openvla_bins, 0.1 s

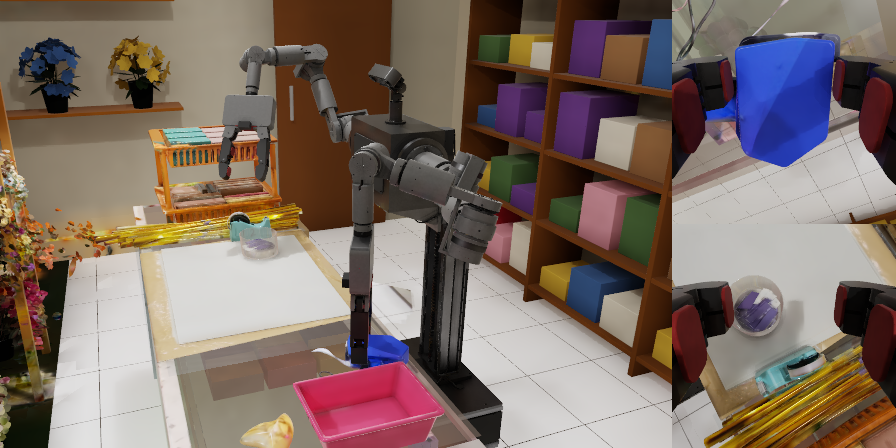R -322 -166 2104, -9 98 -17, -98 -6 17, 106. L 62 293 1494, 0 94 34, 16 -34 93, 106. Base. Head 0 50. Camera 832, 0 -94 -34

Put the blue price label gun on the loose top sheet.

128 128 128 128 128 128 255 128 130 128 128 128 128 255 128 128 128 128 128
